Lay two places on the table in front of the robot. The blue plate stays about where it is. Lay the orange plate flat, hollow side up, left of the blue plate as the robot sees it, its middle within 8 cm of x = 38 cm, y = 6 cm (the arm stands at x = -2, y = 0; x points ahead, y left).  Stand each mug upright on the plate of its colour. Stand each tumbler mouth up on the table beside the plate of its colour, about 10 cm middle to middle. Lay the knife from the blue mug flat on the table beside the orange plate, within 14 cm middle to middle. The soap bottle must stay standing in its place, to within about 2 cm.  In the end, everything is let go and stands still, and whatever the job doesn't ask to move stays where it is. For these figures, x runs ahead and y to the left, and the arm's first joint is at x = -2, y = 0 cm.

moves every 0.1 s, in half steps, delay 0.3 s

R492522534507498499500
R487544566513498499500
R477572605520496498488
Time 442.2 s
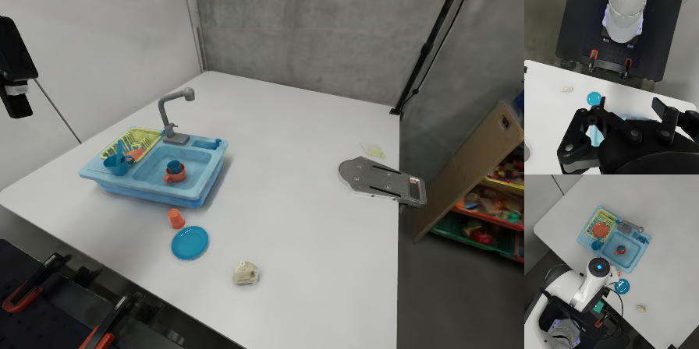C545 R417542314492596471402498520088e392442222

R466590629527494498488
R462602645529494497482
R460604648531494498492
R461604651534494497484
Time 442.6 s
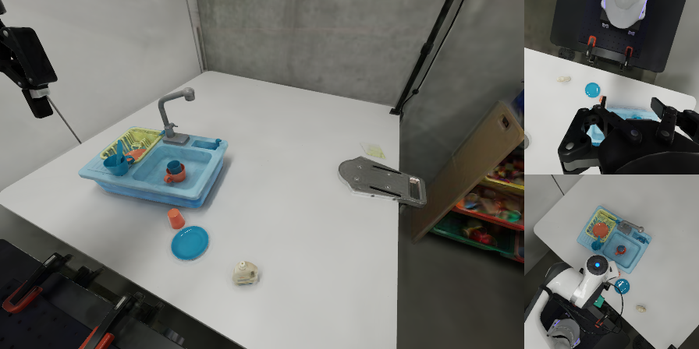C545 R416548324494598481402498517080e393441227

R463604652536494498492
R463604652537494496485
R463606652537496496492
R466610646532496496487
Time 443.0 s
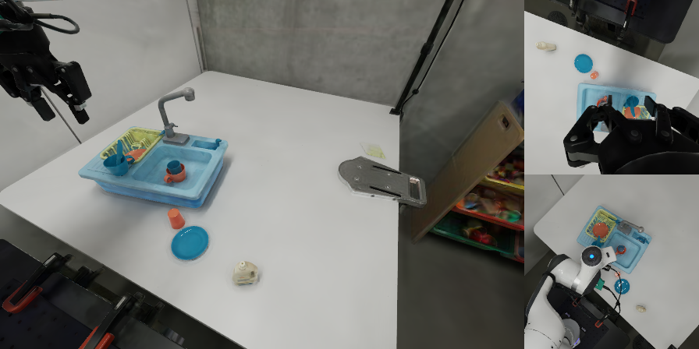C545 R411562346498600499401498511061e397440243

R470614646530494496494
R478606621523496497493
R487598597518498499500
R497566564509500499500
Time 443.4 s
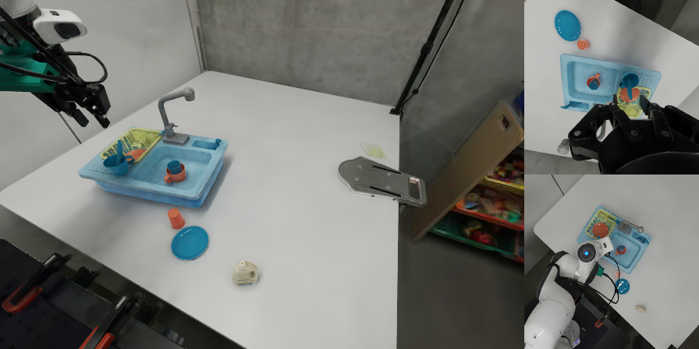C545 R406577366500598519400499507045e400442262

R501536544
R503510529
R503496523
R503494519
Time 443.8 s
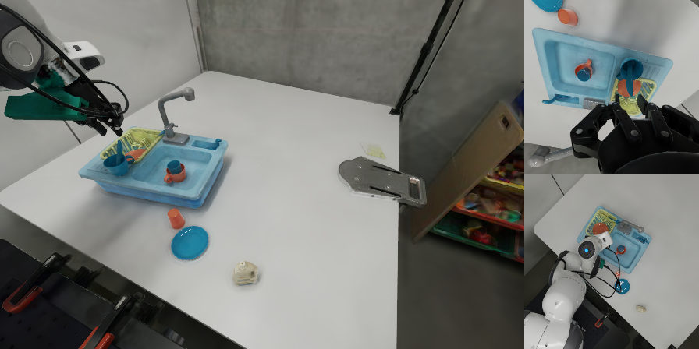C545 R403590377500596527400499505040e403449279

R503496514
R502500510
R502502505
R501504503
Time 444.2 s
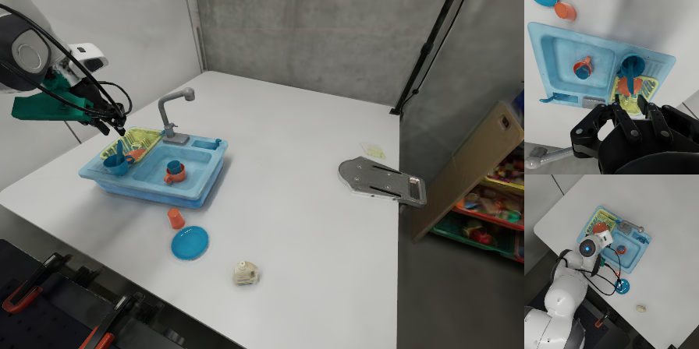C545 R403591379501596528400499505040e403450282

R500504500
hold
hold
hold
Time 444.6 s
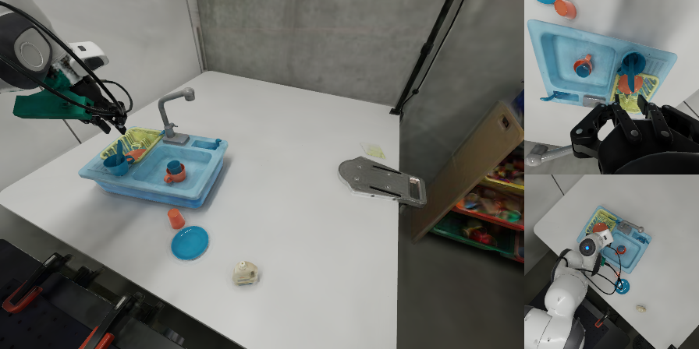C545 R404591381501596529400499506040e403450282

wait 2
R490528498
R480558496500498500500
R476576501
R475584507
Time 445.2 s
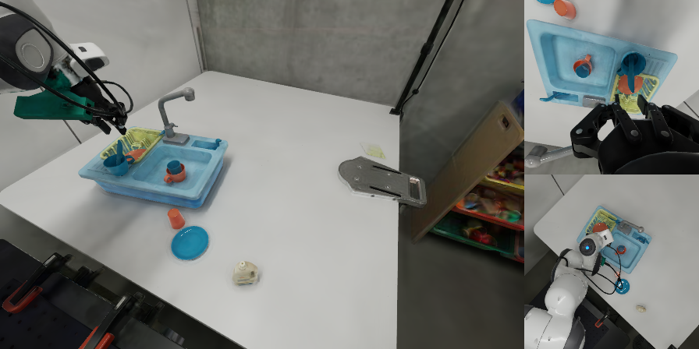C545 R404591380501596529400500506040e403451283

R484570513
R493552517
R497534518
R499520517
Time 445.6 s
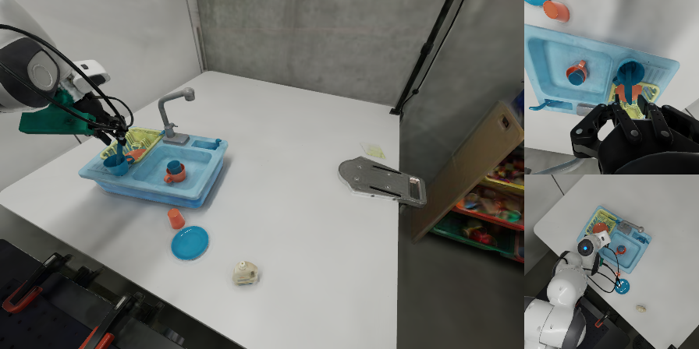C545 R400601379501596527400500505040e402455289

R501510513
R501502509
R499500506
R499498506
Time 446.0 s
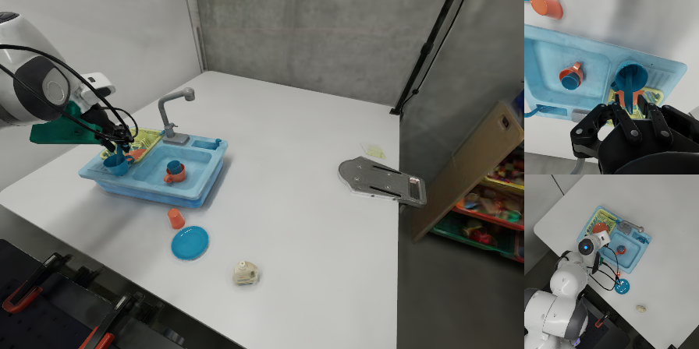C545 R400607380501596527400500505040e401459294

R498498506504500500460
R498500504504500500460
R500500500502500501464
R499502497500500500474
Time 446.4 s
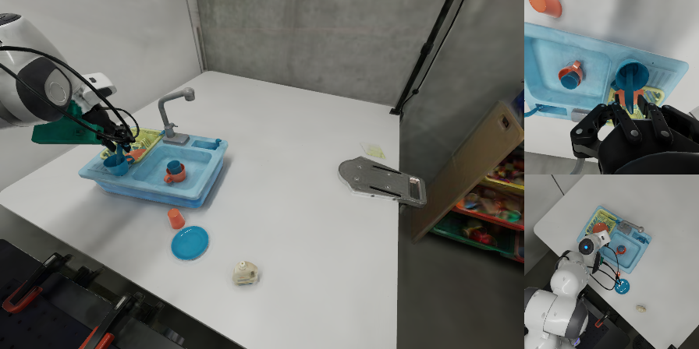C545 R400607381501596528400500505039e401459295

R502500496500500500483
R502500496500500500485
R502500496500500500485
R500500496500500500485
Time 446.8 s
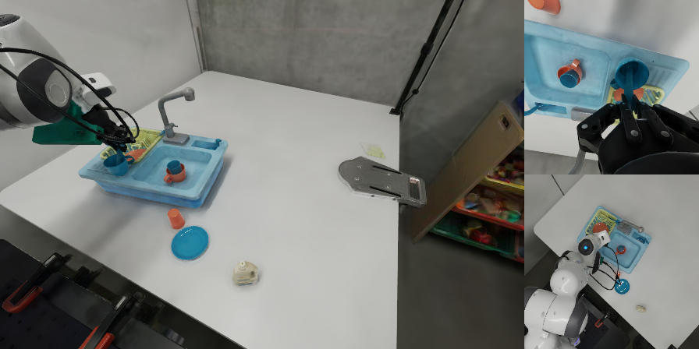C545 R400607382501596529400500505016e400460295

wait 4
R499462502
R499422506
R503370508495502502490
R505330504488504503490
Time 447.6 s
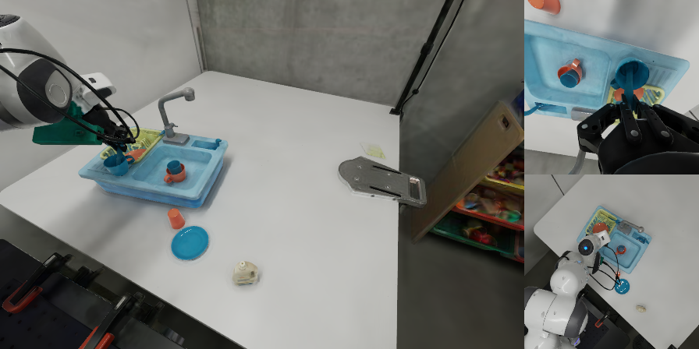C545 R400607382501596529400500505016e400459294

R530366461481506505490
R550420419476506505490
R560506384471506507490
R560568365468508508490
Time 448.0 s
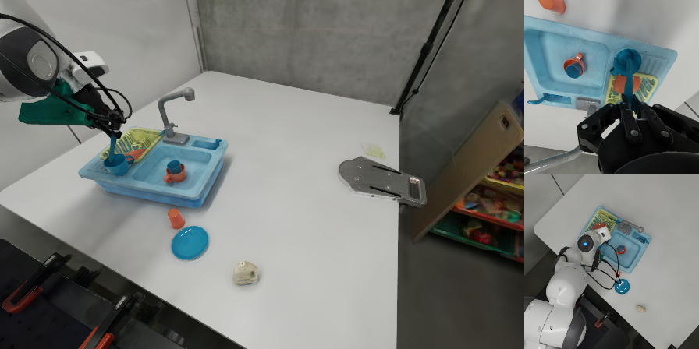C545 R400593384501596527400499507016e402453287

R555602362467508510490
R550612369467510510490
R550616378467510510490
R552616383467510510490
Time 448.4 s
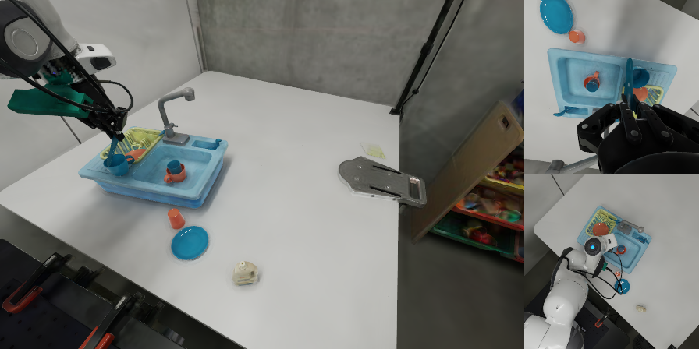C545 R410592369500599515401498514016e405449278

R555616387468510508490
R556616389468510508490
R555620393471510507490
R553622397472508505490
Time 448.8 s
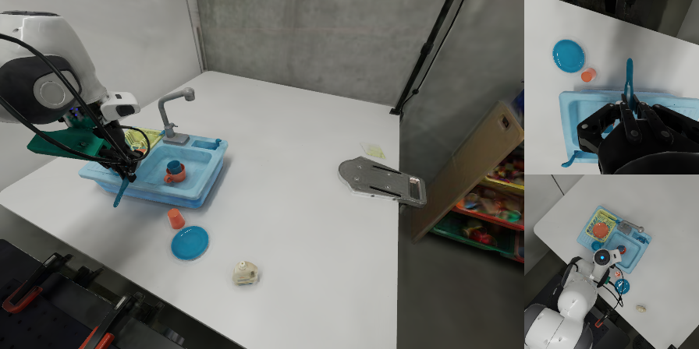C545 R418610349498600498402498521016e410453284

R544614423478506506490
R535604448483504504490
R524582480491500505490
R516564498494498504490
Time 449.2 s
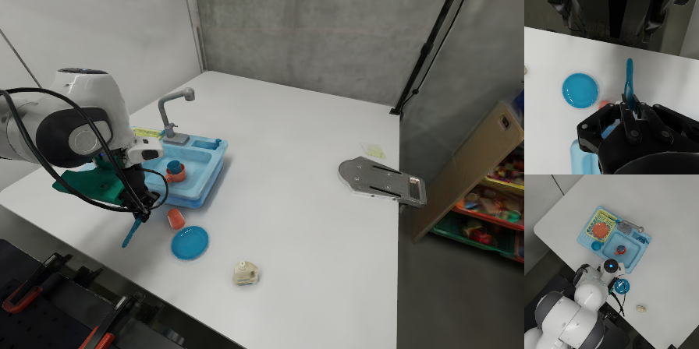C545 R427627331495598482404500528016e416461293

R509544508
R509530515
R506518516
R506510516
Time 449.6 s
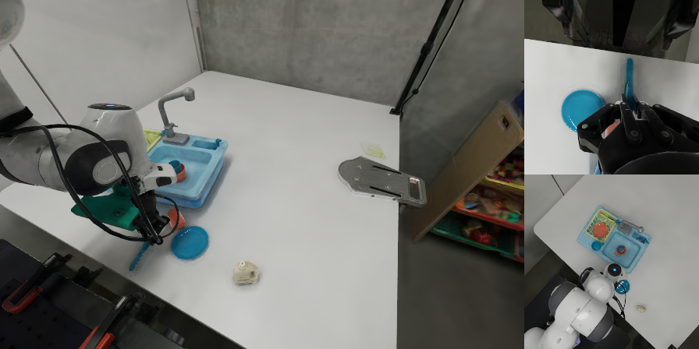C545 R430639324493597476405501531016e420470301

R505506513
R505504513
R506504511
R504504511
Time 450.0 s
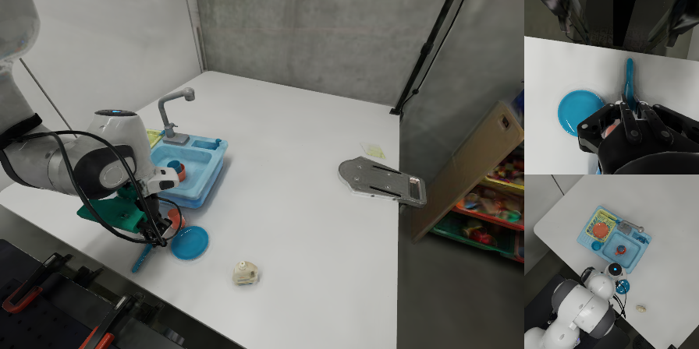C545 R430642324493597476405501531016e421472303

R502502505
hold
hold
R494498499
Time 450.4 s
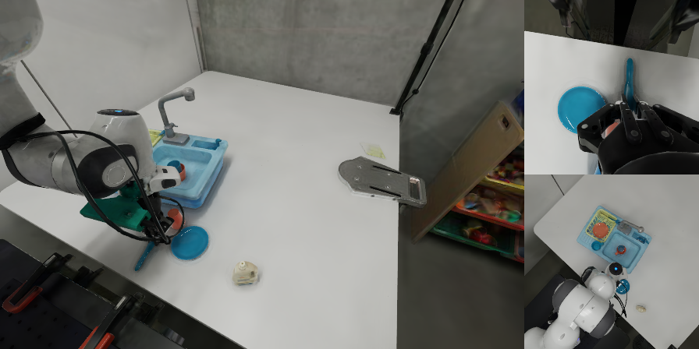C545 R431642325493597476404501530016e421473303

R494498499
R496498500
hold
hold
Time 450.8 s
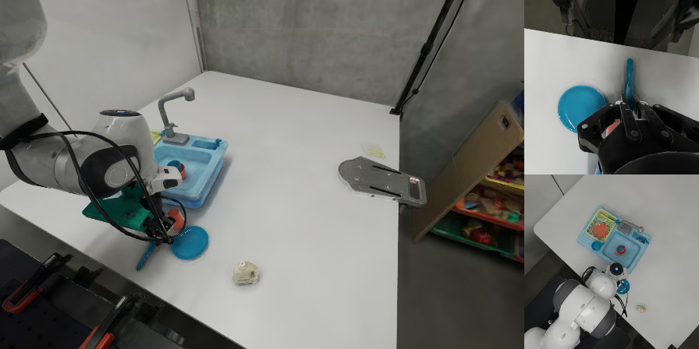C545 R431642326493597476404500529016e422473303

hold
hold
R498498499500502500516
R498498499500502500516
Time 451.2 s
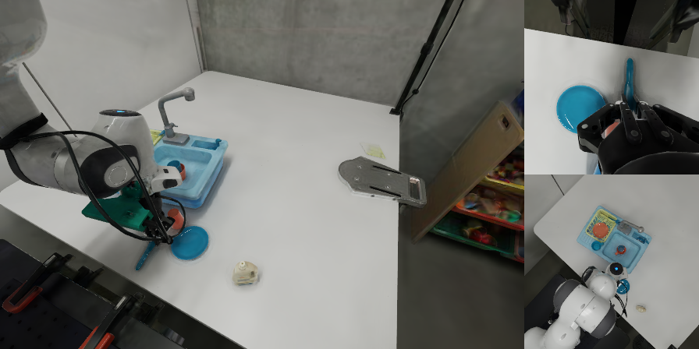C545 R431642326493597476404500529016e422473303

R498498499500502500516
R500498500500500500508
hold
hold
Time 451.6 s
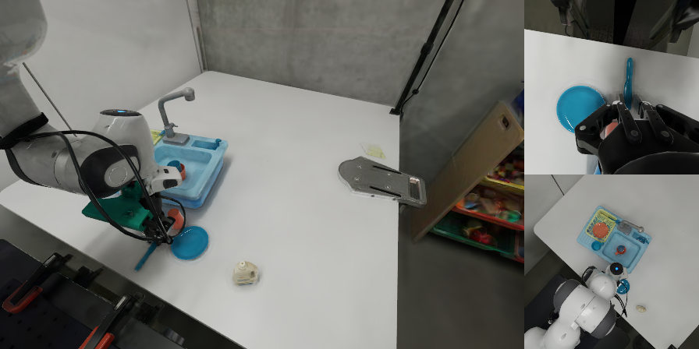C545 R431642326493597476404500529028e422473303

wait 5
R502458505503504499500
R503418512503506499500
R500366515505516498500
R494328513508526497500
R472328540509534495500
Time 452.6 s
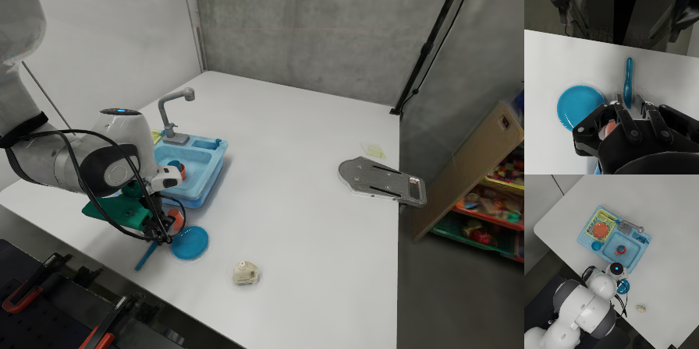C545 R431641326492597476405500530033e422471301

R449344567509540495500
R428384602509544495500
R416422625509546495500
R415452642509548495500
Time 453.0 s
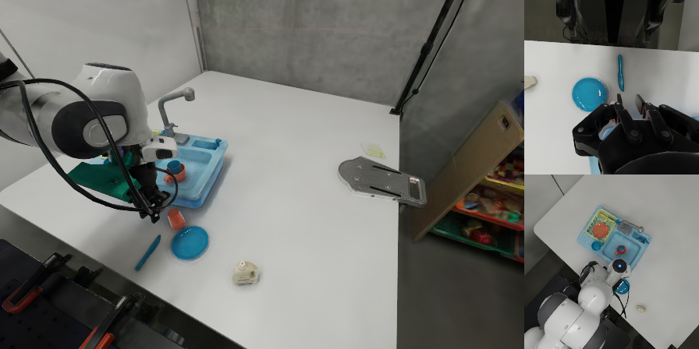C545 R431620333491598481409499541033e417458290

R417468654508550497500
R421476658507552499500
R424482663504554500500
R425486666504552500500
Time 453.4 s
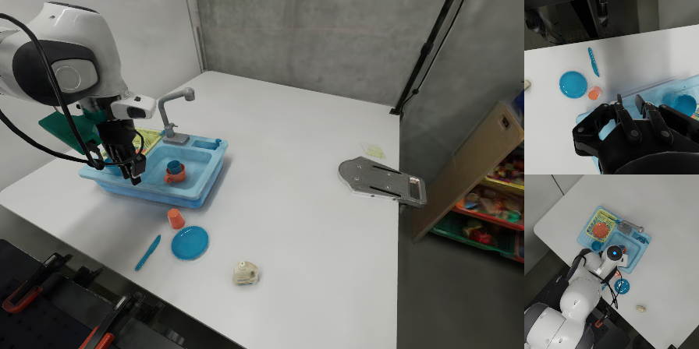C545 R419605352489599489419498559033e410452284

R426488668504552502500
R424498672504550502500
R426508673503550503500
R440562650503546503500
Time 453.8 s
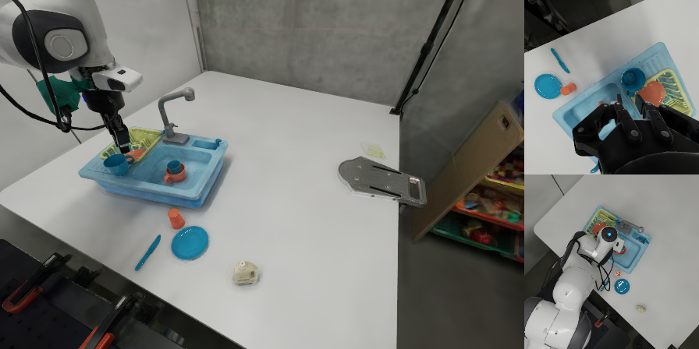C545 R407598375487599497436494577033e405455289

R455612626501542503500
R477638584500534500500
R495642557501528498500
R506604537503520497500
